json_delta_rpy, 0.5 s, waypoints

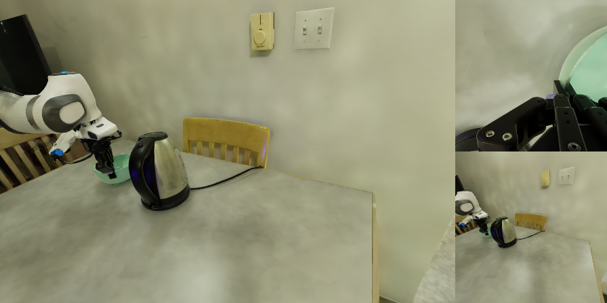R 646 224 65, 11 5 -99, 71 70 11, 5. Camera 279 -473 460, 76 46 -45, 48 -87 -8

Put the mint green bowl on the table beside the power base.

{"arm": {"position": {"x": 3.8, "y": 6.7, "z": -3.1}, "rotation": {"roll": 1.3, "pitch": -0.3, "yaw": -0.4}, "grip": 0.01}}
